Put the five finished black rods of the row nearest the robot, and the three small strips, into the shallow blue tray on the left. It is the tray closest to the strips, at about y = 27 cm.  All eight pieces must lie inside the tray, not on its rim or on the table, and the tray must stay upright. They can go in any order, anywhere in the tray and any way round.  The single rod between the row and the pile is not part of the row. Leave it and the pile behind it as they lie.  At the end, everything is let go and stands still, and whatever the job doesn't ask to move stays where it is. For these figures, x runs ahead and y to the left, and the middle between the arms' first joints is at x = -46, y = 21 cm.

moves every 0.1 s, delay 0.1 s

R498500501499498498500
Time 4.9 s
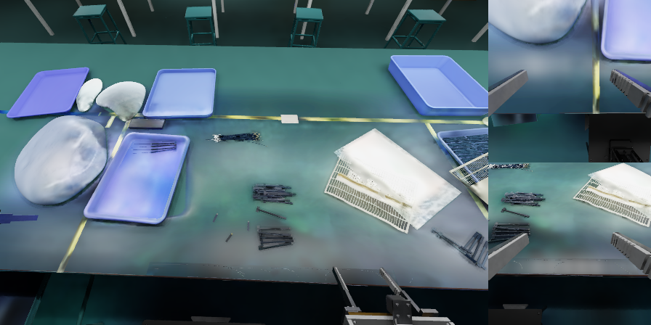C556 R560618260502562579600499498092e572598136 L362616287502595533600500496092e353601228

R497498504498497496500
R492498507494493491500
R487497510491489487500
R483496514489485485500
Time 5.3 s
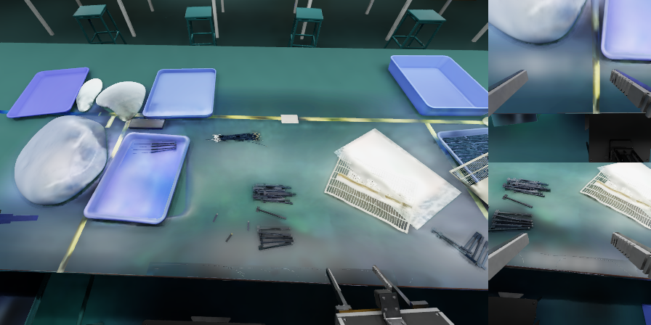C556 R556620261501570571599487511092e574604154 L362616287501595533600500496092e353601228

R480496515488483483500
R479495516488481484500
R479494516487480485500
R480495516487480486495
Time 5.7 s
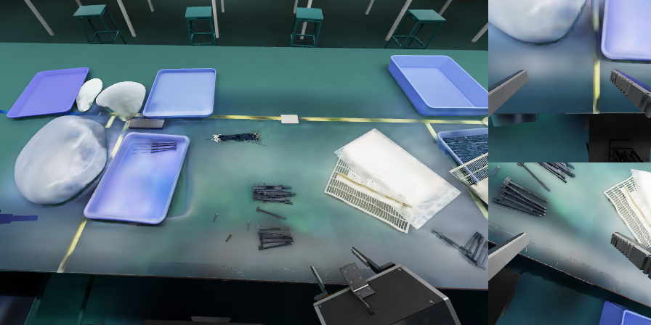C556 R548620266501582557587471540092e573610188 L362616287501595533600500496092e353601228

R478495516488479487495
R479496515487478488494
R479497515486478490500
R479501515487477492500
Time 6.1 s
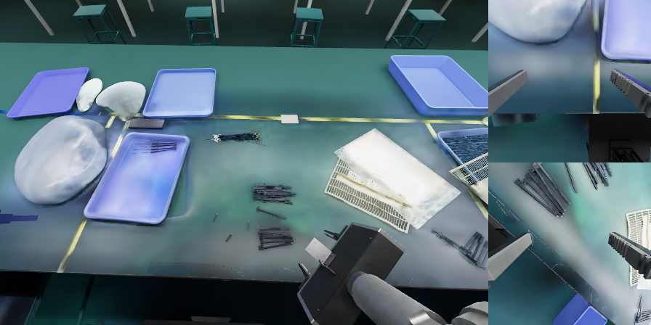C556 R538620271501593538562470573086e568604216 L362616287501595533600500496092e353601228

R478507515487476493500
R478515514486476494500
R478521514486476495500
R480525512487478497495
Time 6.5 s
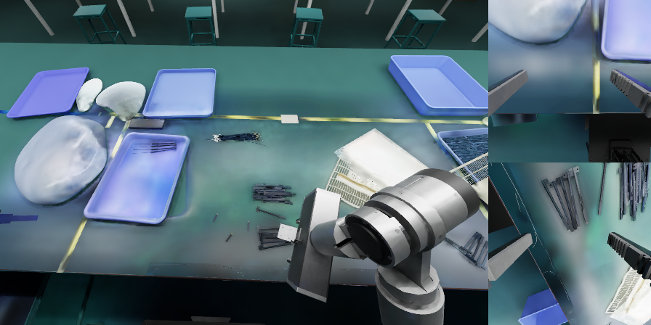C556 R529626276501599516526484595085e564597230 L362616287501595533600500496092e353601228

R482527512489480499495
R487524509492486499500
R491520506495491500500
R495513504498496501500
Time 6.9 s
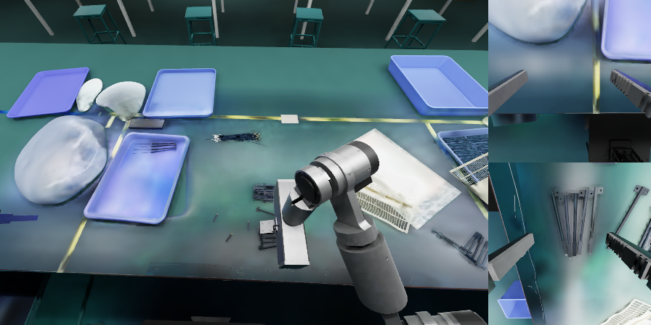C556 R522637280501600501499499600081e560594234 L362616287501595533600500496092e353601228

R499506503
R501501503
R501499502
R501498502
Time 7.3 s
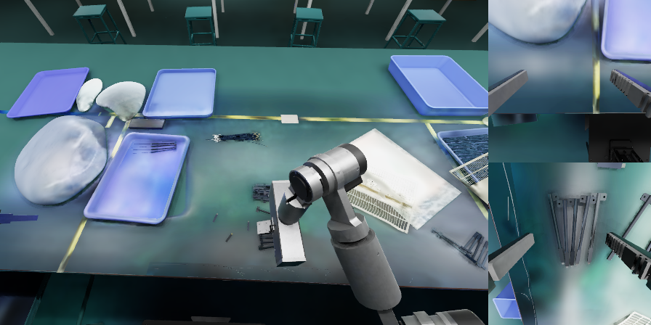C556 R521640280500600499496501600081e560594234 L362616287501595533600500496092e353601228

R500498502
R500498503
R500499502
hold
R501501502500501500494
R501502503500501500494
R501501502
R501501502500501499500
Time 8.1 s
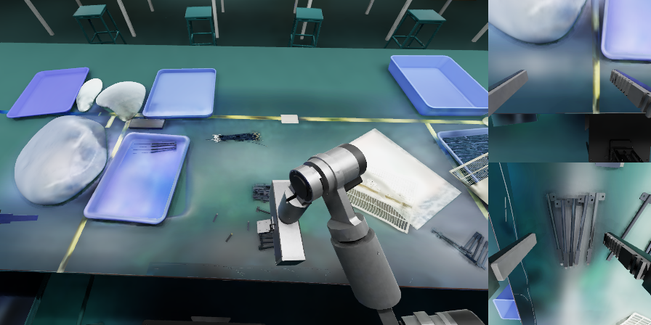C556 R521640281500600500497500600076e560594234 L362616287501595533600500496092e353601228

R500502503500502499500
R501502502
R500502501
R500503501
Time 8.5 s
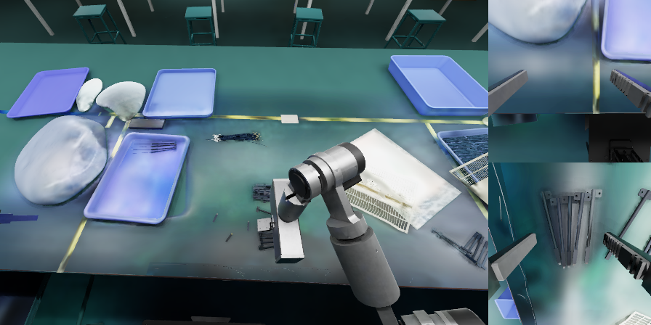C556 R521641282500600500499500600075e560594234 L362616287501595533600500496092e353601228

R500504500
R500503500
R500503500
R500503500
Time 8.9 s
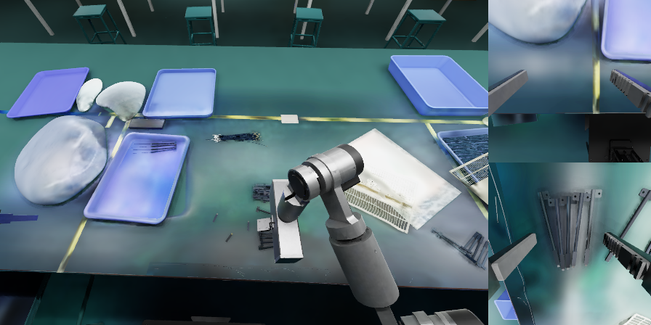C556 R521642282500600500499500600075e560594234 L362616287501595533600500496092e353601228

R500503500
R500503501
R500503501
R500503500
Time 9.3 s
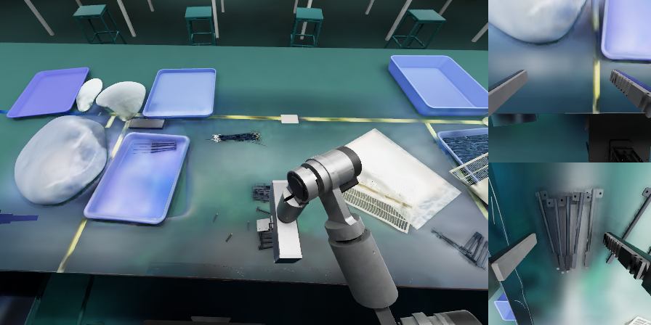C556 R521643282500600500499500600075e560594234 L362616287501595533600500496092e353601228

R500504500
R500503500
R500503500
R500504500
